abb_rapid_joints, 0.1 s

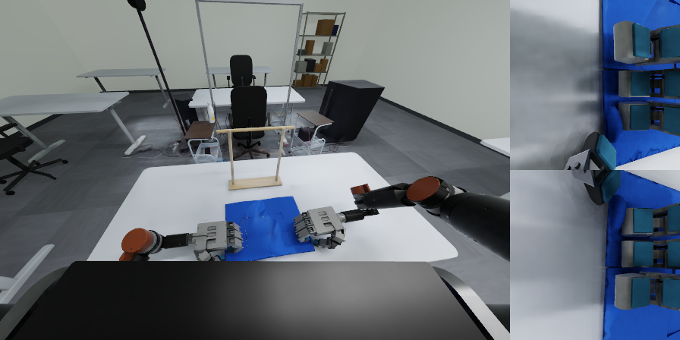R joints -33 71 119 35 -133 -92 22, 366 -258 10, -1 6 -100, -42 -91 -5, 10, tips -98 -71 132, -89 -95 124, -63 -111 120, -31 -113 102. L joints 72 82 107 87 86 66 78, 310 114 11, 1 -5 -100, 63 -77 4, 10, tips -98 72 131, -87 96 122, -61 111 120, -27 109 94. Torso joints 513. Base. Head 0 43. Camera 122 -2 707, 72 0 -70, 0 -100 0
T_ROB_R: MoveAbsJ [-33.4,71.0,119.0,35.1,-133.1,-91.8,21.9], vmax, fine, tool0;
T_ROB_R: g_MoveTo 10.3;
T_ROB_R: Set_thumb [-98.2,-70.7,132.3];
T_ROB_R: Set_index [-88.5,-95.1,124.4];
T_ROB_R: Set_middle [-63.0,-110.6,120.4];
T_ROB_R: Set_ring [-30.6,-112.5,102.0];
T_ROB_L: MoveAbsJ [72.4,81.8,107.1,87.1,85.8,65.8,77.8], vmax, fine, tool0;
T_ROB_L: g_MoveTo 9.9;
T_ROB_L: Set_thumb [-98.0,72.5,131.0];
T_ROB_L: Set_index [-87.0,95.7,122.3];
T_ROB_L: Set_middle [-61.2,110.9,120.2];
T_ROB_L: Set_ring [-27.1,109.0,93.6];
Set_torso [512.8];
Set_base [0.0,0.0,0.0];
Set_head [0.0,43.0];

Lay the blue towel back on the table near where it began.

T_ROB_R: MoveAbsJ [-32.9,70.1,118.2,38.8,-132.6,-90.3,19.1], vmax, fine, tool0;
T_ROB_R: g_MoveTo 9.0;
T_ROB_R: Set_thumb [-98.3,-71.2,131.8];
T_ROB_R: Set_index [-88.6,-95.2,124.6];
T_ROB_R: Set_middle [-63.4,-111.2,120.9];
T_ROB_R: Set_ring [-30.4,-112.1,101.4];
T_ROB_L: MoveAbsJ [73.7,81.4,107.1,88.4,85.7,65.9,77.8], vmax, fine, tool0;
T_ROB_L: g_MoveTo 8.1;
T_ROB_L: Set_thumb [-98.6,72.3,131.1];
T_ROB_L: Set_index [-87.3,96.2,122.8];
T_ROB_L: Set_middle [-61.6,111.7,120.9];
T_ROB_L: Set_ring [-27.1,108.9,93.5];
